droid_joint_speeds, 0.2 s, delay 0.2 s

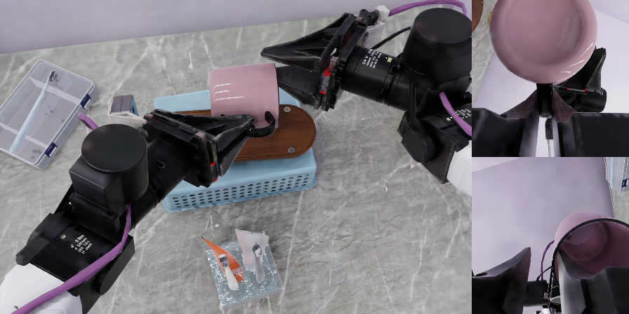R joints 11 97 71 14 -41 95, 438 -78 310, 60 79 -14, -26 2 -97, 30. L joints -34 89 63 8 10 -103, 368 -24 281, 68 -67 -29, 39 1 92, 13. Camera 134 15 743, 38 -6 -92, -14 -99 0

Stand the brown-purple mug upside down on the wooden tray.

[-0.31, 0.06, 0.42, -1.09, -0.08, -0.82, 0.66, 0.07, 0.10, 0.19, -0.22, 0.18, 0.65, 1.00]
